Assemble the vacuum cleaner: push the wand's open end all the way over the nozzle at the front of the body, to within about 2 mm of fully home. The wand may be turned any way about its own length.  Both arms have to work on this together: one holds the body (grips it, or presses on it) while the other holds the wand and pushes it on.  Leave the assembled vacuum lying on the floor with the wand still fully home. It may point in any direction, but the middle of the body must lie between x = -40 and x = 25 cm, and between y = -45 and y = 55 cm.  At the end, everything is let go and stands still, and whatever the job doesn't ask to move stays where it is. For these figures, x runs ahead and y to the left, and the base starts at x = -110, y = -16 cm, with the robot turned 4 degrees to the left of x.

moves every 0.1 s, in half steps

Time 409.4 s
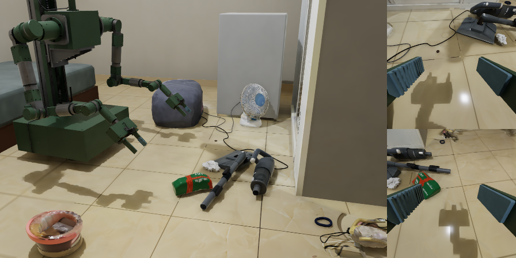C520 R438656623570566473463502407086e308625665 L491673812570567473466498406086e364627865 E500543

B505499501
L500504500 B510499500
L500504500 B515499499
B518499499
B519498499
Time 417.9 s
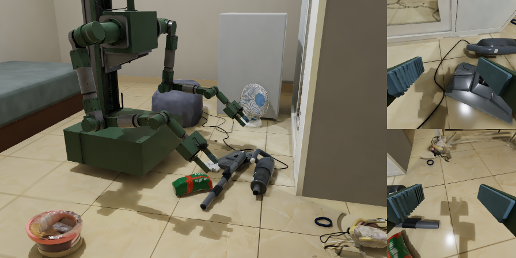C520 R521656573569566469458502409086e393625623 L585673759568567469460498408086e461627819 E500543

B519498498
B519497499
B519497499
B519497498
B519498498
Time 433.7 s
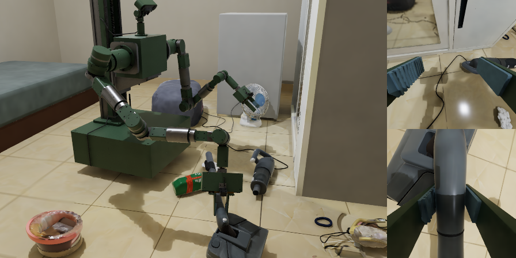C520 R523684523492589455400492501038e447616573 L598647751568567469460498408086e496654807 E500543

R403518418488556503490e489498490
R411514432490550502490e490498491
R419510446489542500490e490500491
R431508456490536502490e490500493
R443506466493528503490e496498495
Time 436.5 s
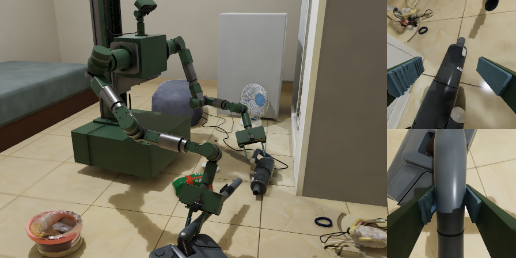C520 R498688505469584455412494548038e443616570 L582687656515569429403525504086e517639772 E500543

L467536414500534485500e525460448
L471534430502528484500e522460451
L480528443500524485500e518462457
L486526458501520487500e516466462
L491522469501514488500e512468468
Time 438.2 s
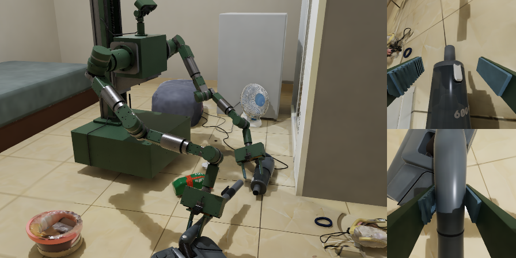C520 R500692506469584455413494548038e446616572 L577703638507569428415542532086e525623753 E500543

R514520507 L514520498500502500500e519440454
R514520507 L514514496e518462466
R512520508 L515506494
R511520506 L509518496
R511520504 L508522499
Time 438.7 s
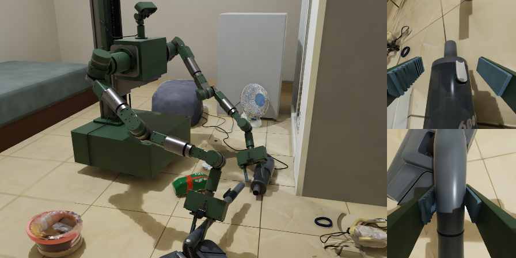C520 R503697507470584455412494548038e449619574 L579707636506568427415542533086e527619747 E500543

R510518502502500499490 L508518499
R508516503 L505516498
R506514504e504528509 L506508493
R508514503e504530509 L505514498
R506514504 L504516500e508506494
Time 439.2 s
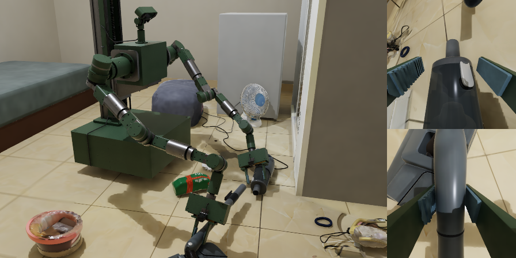C520 R504700508470584456412494548038e451624575 L580710635506568427415542532086e528621745 E500543

R506512504 L503516503e509490485
R506510504502498499490 L508504499
R505508502 L503508497
R503508501 L504508498
R503510501 L504508498
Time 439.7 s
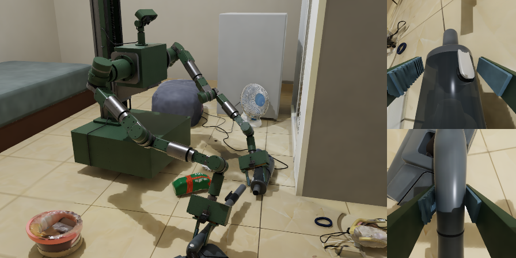C520 R506702509470585456412493547038e452626575 L582712636506568427415542532086e530621744 E500543

R505510502 L504508498
R505508502 L504510498
R505508502 L502510499
R505510502e504520509 L502510499
R503508503e502524510 L504508498
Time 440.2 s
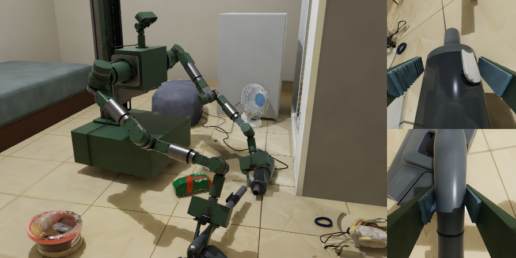C520 R506704508470585456412494547038e453629576 L583713634506568427415542532086e530624744 E500543

R504510505 L504510500e505508496
R506510504 L503514503e503496488
R503506501 L504506500e497500488
R502504499 L499504498
hold
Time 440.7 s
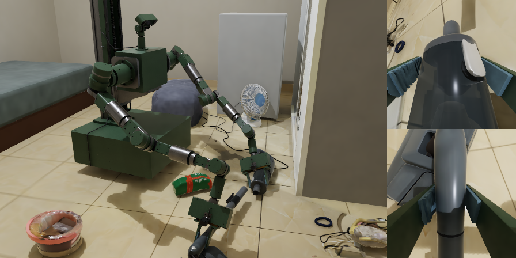C520 R507705509470585456412493547038e453631577 L584715636507568427415542532086e531625744 E500543

hold
hold
L500502500500500500473
L500502500500500500473
L500502500500500500480
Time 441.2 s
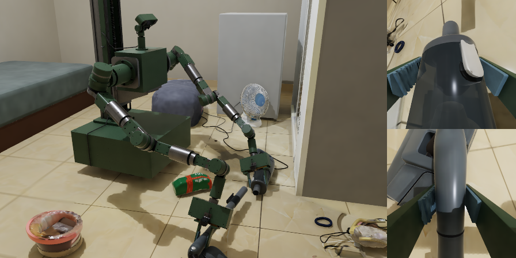C520 R507705509470585456412493547038e453631577 L584715636506568427415542532080e531626744 E500543

L500500500500500500480
L500502500500500500480
R502500504 L495498504498504501490
R503500507 L488494507498506501490
R505502507 L488492507496506502490e503540542
R504502505 L485500511498508501490e502518523
R502500505 L492492506497504503490
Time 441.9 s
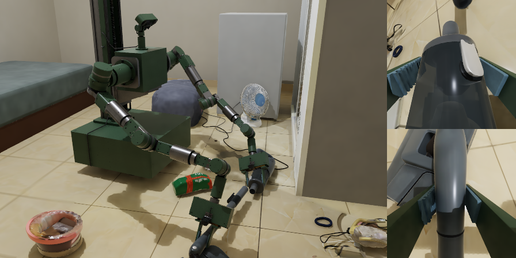C520 R508706510470585456412494547038e454631577 L581714637501567426417542537080e531632751 E500543

R502498505 L491492504
R502498504 L492494506498502501490
R502498504 L493496505
R502498504 L493496505499502503490e506500508
R502500504 L493494503497504503490e508496508
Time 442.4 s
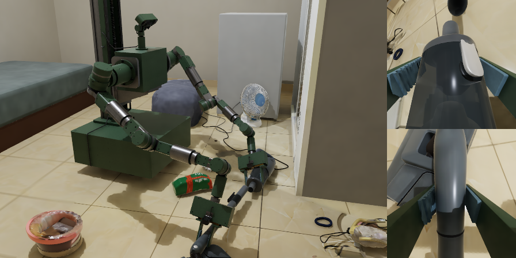C520 R509706511471585456412494547038e454631578 L579713638499566425418543539080e532636755 E500543

R502500504 L495492502
R502500504 L495494504499502503490
R502498504 L493494505
R502498504 L495494504498502501490
R502498504e503506512 L493494505498504501490
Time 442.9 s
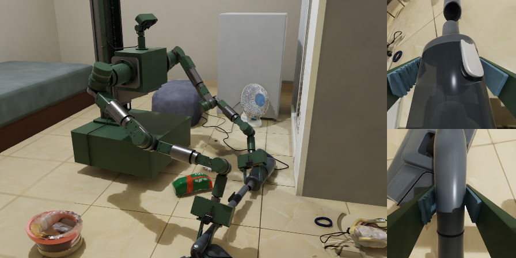C520 R509706512471585456412494547038e455631578 L577712640496565424419542540080e533637758 E500543

R502498504e503506512 L493494503
R502500505 L495494502496502502490
R504500505 L495494504
R501500502 L496496502
hold
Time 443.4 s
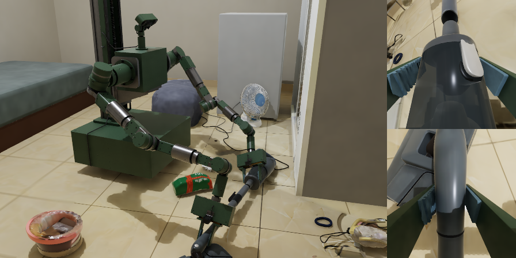C520 R510706513470585456412494547038e455632580 L576711640495564423420543541080e533639760 E500543

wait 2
L498496496
L498496495
L497496493
L496494491
L497494493499500503490
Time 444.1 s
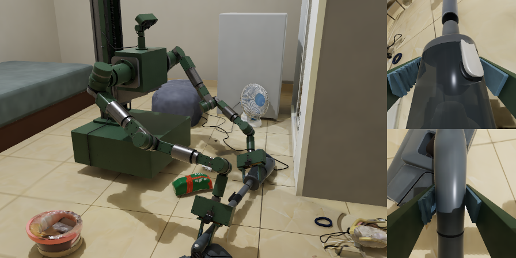C520 R510706513470585456412494547038e455632580 L576711639495564423419542541080e532638759 E500543

L497496493
L496496491
L496494491
L496494491
L499494492
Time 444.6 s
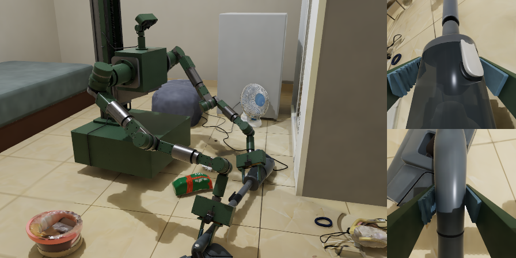C520 R510706513471585456412493547038e456632580 L575711638494564423418541540080e532637757 E500543

L500496496
L499496498
hold
hold
hold
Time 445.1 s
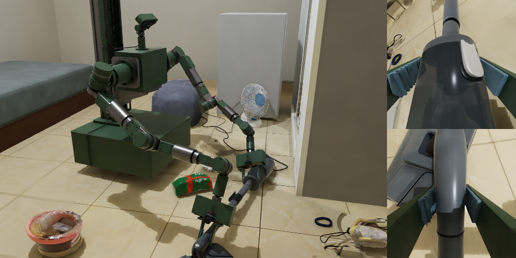C520 R510706513471585456412493546038e456632580 L575711638494564423418541540080e532637757 E500543

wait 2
L498498496
L498498495
L497498493
L497498493
L495498493
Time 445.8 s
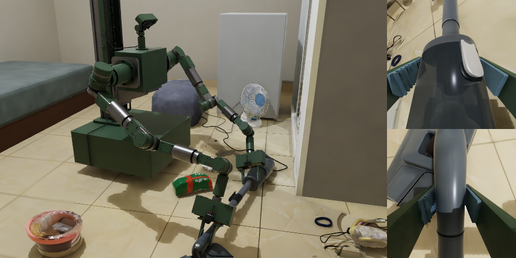C520 R510706513471585456412493546038e456632580 L574711636494564423418541540080e531636756 E500543

L495496493
L497498493
L497498493
L497496493
L498496494
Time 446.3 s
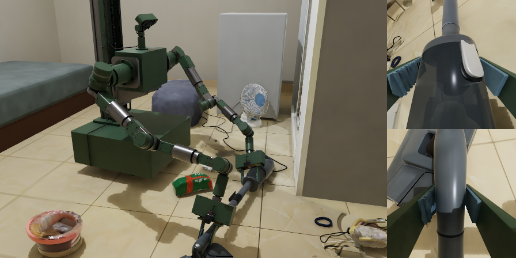C520 R510706513471585456412493546038e456632580 L573710635494564423418541540080e531635754 E500543

L498498496
hold
hold
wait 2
R505498511 L498502501
R511498521 L498504501
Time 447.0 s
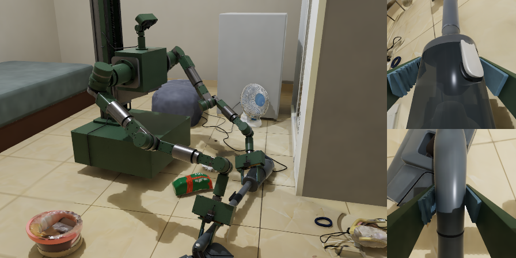C520 R511706514471585456412494546038e456632581 L573711634494564423418541540080e531635754 E500543

R513500520 L498502501502502499490
R513500520
R512500523
R510500518
R509500516
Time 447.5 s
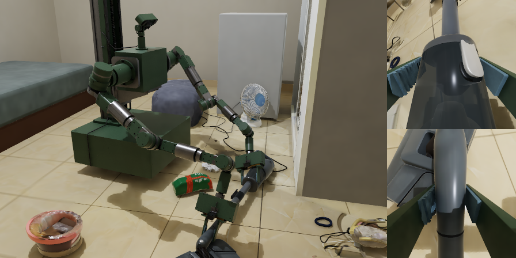C520 R514706519471585456411493546038e458633583 L573711634494564423419541541080e531634753 E500543

R509500516
R510500518 L500498500
R505500511
R507500510 L500496500
R509500516 L499492498
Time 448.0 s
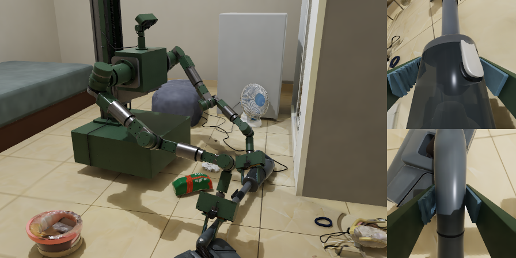C520 R514706520470584455412493547038e459633584 L573711635494565424419541541080e531634753 E500543

R509500516 L499492498
R507500512 L499490498e513498514
R507502512e501506513 L497488499e514498516
R507502512e502506514 L499486498
R504502509 L499490498
